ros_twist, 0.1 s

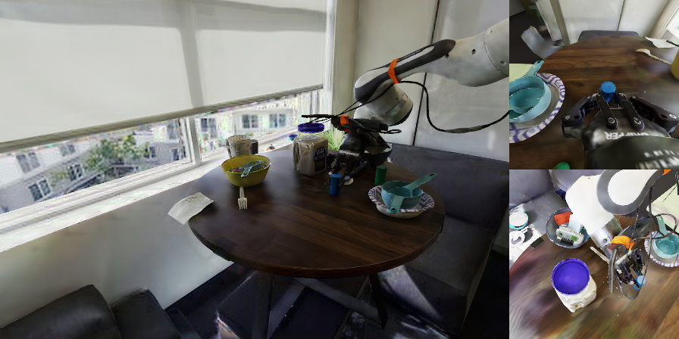R 632 -2 38, -5 81 -58, 100 6 0, 29. Camera 295 642 374, 68 -63 -37, -70 -71 -7

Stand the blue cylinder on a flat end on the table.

twist: {linear: {x: -0.008, y: 0.002, z: 0.003}, angular: {x: 0.00, y: 0.00, z: 0.00}}
gripper: {position: 0.006}
